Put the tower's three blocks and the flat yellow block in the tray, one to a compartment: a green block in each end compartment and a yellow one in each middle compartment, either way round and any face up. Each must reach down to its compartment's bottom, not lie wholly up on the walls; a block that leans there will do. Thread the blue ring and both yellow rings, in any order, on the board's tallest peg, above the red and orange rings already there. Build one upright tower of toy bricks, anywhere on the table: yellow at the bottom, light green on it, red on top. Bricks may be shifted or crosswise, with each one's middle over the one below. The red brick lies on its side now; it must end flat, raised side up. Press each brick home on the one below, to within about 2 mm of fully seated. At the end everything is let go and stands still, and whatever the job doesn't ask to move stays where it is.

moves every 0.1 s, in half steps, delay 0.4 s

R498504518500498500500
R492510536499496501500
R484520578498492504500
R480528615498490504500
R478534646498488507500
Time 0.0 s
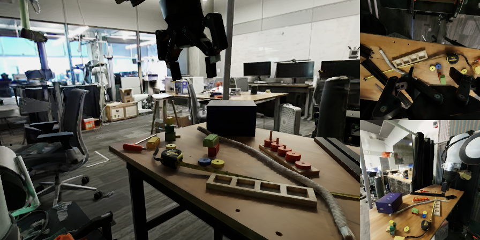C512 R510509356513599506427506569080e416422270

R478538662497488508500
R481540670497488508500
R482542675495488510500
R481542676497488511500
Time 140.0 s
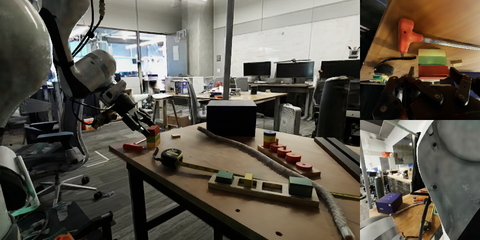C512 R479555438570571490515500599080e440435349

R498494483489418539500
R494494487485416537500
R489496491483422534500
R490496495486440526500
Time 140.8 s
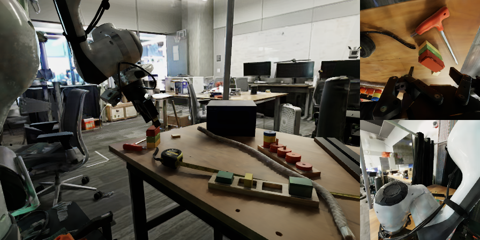C512 R479549438534592520446501584080e450422331

R498502504482448516500
R500502506476438519500
R501502507468428518500
R502502514464422519500
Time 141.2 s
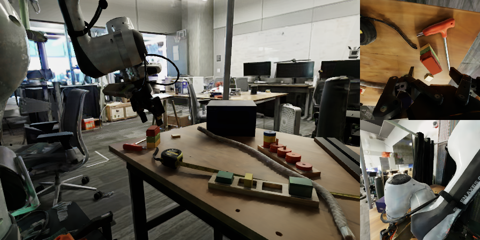C512 R478549437520596520427501568080e453422329

R500524521471436515486
R500546527477450513486
R500576527485472511488
R499592525491486508500
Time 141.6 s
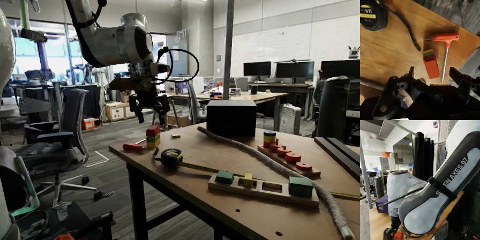C512 R477548434508599511409502542080e455422328

R502574523494494505500
R506550527
R508526527501498501460
R511514528503498500460
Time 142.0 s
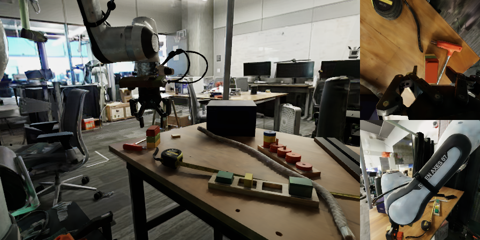C512 R477552434502600501402502519066e459425333

R510510526503500500460
R510512523503500500466
R509512519500500500474
R508512515500500500483
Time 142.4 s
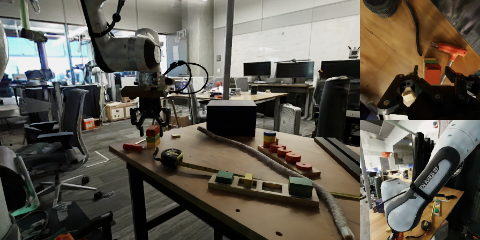C512 R476559434500600499401500517058e461428337

R507512507500500500488
R503512500500500500488
R502510496497500500488
R500510494
